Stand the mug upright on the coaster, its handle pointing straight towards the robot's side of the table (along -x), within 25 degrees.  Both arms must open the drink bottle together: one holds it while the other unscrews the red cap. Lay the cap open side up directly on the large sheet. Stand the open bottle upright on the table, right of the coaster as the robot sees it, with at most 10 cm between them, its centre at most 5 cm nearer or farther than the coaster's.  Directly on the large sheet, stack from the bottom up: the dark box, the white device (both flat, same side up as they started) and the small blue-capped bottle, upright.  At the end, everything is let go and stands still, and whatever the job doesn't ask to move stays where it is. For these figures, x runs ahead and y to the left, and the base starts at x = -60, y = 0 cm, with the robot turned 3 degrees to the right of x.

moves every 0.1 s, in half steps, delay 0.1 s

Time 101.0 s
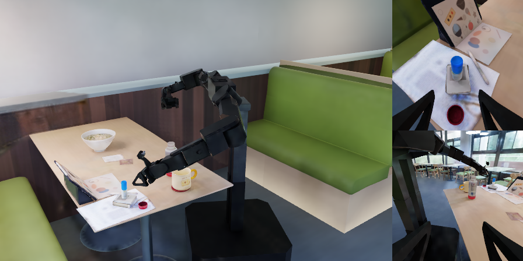C521 R460674806528502404404500472071e502631875 L435698597421557524530501596060e537631597

L508484499
L502490498
L502490498
L502490498
L502490498
L502490496
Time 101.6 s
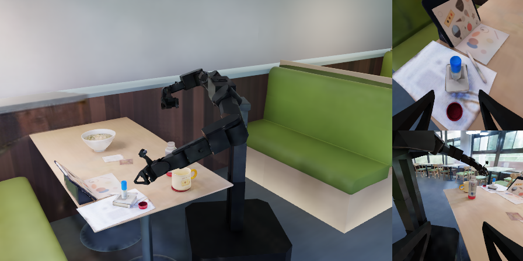C521 R460674806528502404404500472071e502631875 L436696597421556525530500595060e538629597

L502494496
L500496498
hold
hold
hold
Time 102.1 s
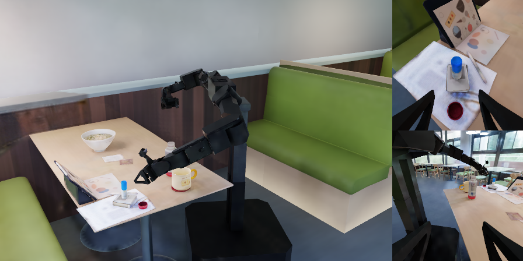C521 R460674806528502404404500472071e502631875 L437695597421556524530500596060e539629597

hold
hold
hold
hold
hold
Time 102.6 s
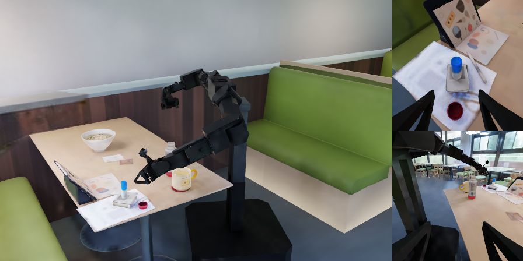C521 R460674806528502404404500472071e502631875 L437695597421556524530500596060e539629597

hold
hold
hold
hold
hold
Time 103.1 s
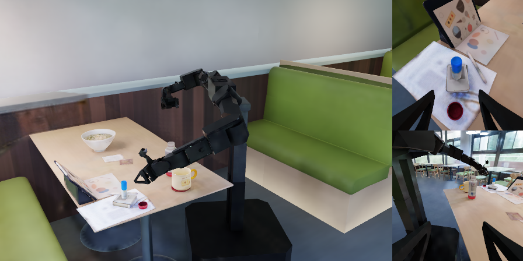C521 R460674806528502404404500472071e502631875 L437695597421556524530500596060e539629597

done
